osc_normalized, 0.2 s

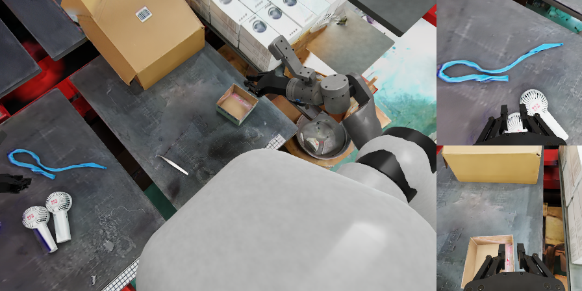R 359 -343 114, 83 19 -53, 18 -98 -8, 18. L 536 287 125, 17 -29 -94, -87 -50 0, 18. Camera 95 23 816, 24 -22 -95, -68 -74 0

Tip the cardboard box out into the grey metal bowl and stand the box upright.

done
